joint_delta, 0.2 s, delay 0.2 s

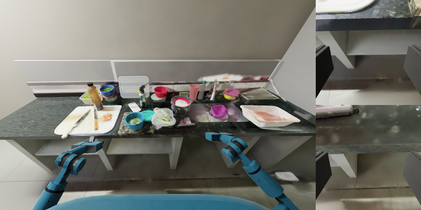R joints 118 -74 56 97 1 -73 -143, 588 -413 113, 74 -2 -67, -2 -100 1, 65. L joints -85 -86 109 -123 15 72 -19, 535 426 86, 75 2 -66, 1 -100 -1, 63. Torso joints 414. Base. Camera 57 3 763, 81 -2 -58, -1 -100 1

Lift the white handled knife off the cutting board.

R500500500500500500500499 L500500500500500500500499 B521501501
